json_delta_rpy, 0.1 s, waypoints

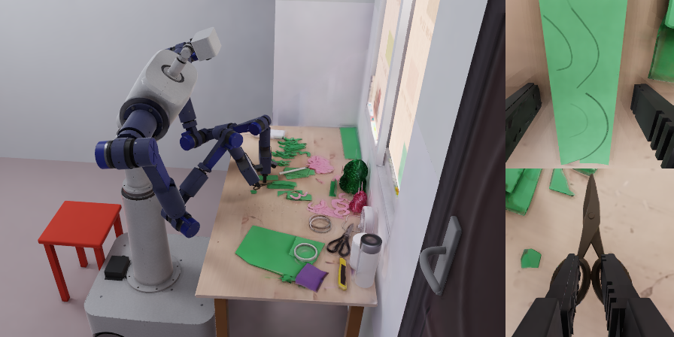R 355 32 110, 42 18 -89, 37 -93 -1, 12. L 369 222 13, 0 0 -100, 14 -99 0, 53. Camera 504 -1559 1275, -9 82 -56, 99 10 0

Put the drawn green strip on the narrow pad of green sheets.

{"right": {"position": {"x": -0.2, "y": -0.4, "z": 0.0}, "rotation": {"roll": -0.4, "pitch": 0.2, "yaw": 0.0}, "grip": 0.13}, "left": {"rotation": {"roll": -0.1, "pitch": 0.1, "yaw": -0.1}, "grip": 0.35}}
